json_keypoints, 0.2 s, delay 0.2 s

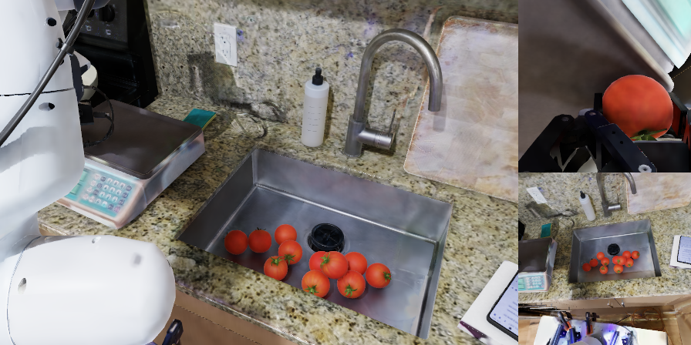R 384 550 262, 18 39 -90, -77 63 11, 60. Camera -92 -307 825, 66 41 -63, 53 -85 0
{"arm": {"points": [362.4, 503.2, 370.1, 414.9, 524.4, 257.0, 353.4, 574.6, 266.0]}}

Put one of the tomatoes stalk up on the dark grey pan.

{"arm": {"points": [361.8, 501.2, 372.3, 420.9, 515.5, 257.6, 344.7, 577.9, 268.9]}}
